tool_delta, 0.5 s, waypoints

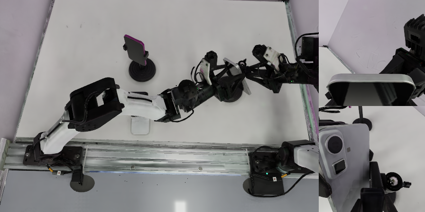R 286 669 379, -69 63 36, 47 0 88, 25. L 227 660 379, 84 -15 52, 39 -50 -77, 71. Camera 886, -1 93 37, 100 1 0

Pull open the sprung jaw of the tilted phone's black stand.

R505504506499503500489 L517510505498503499489
